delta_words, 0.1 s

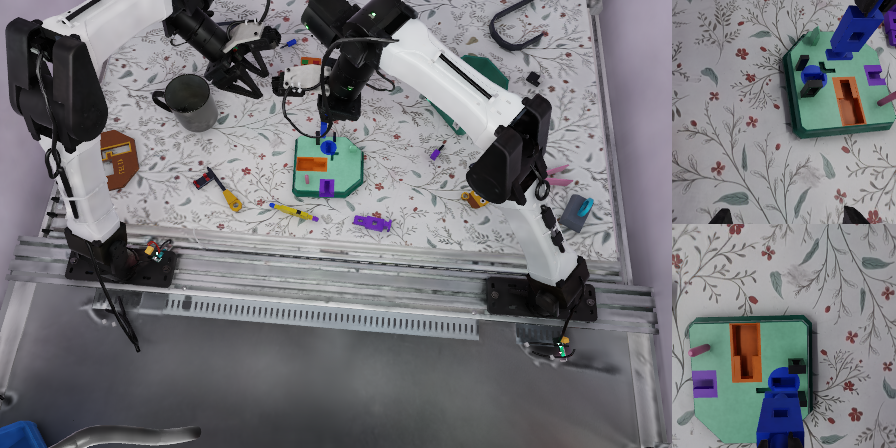R -14 706 436, -32 95 -1, 4 2 100, 9. L -142 719 514, 65 72 -24, -16 -18 -97, 53. Camera 854, 0 95 31, 100 -1 0

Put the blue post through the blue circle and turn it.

R right 4 down 26 tipaway 1 ccw 1 tipright 4 close 9 L down 2 near 1 tipnear 1 open 1
